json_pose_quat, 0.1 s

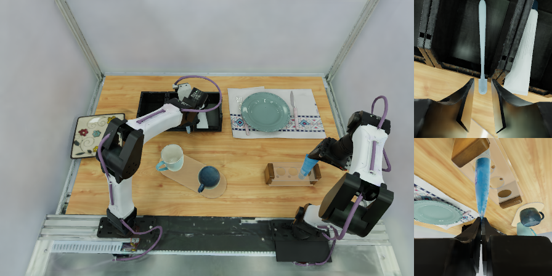R 216 -344 166, 5 17 -98, -84 54 5, 0. L 412 110 94, 63 18 -76, 27 -96 0, 27. Camera -172 10 947, 51 2 -86, 2 -100 -1
{"right": {"position": [0.216, -0.344, 0.166], "rotation": [0.061, -0.473, 0.877, 0.062], "gripper": 0.000}, "left": {"position": [0.412, 0.110, 0.094], "rotation": [0.046, -0.928, -0.130, -0.345], "gripper": 0.027}}

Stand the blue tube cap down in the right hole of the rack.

{"right": {"position": [0.221, -0.348, 0.164], "rotation": [0.042, -0.463, 0.882, 0.074]}, "left": {"gripper": 0.026}}
